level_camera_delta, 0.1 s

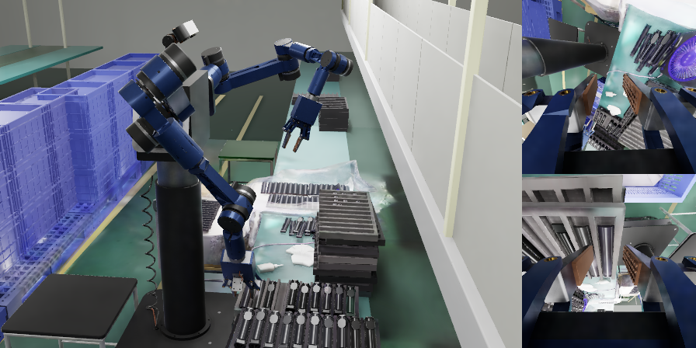R -49 839 1340, 7 88 47, -99 -1 15, 40. L 103 586 1890, -39 91 -12, 90 40 19, 35. Camera 928, 0 34 94, 100 0 0

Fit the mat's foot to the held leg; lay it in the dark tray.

R497464500500500499501 L499502501500500500501
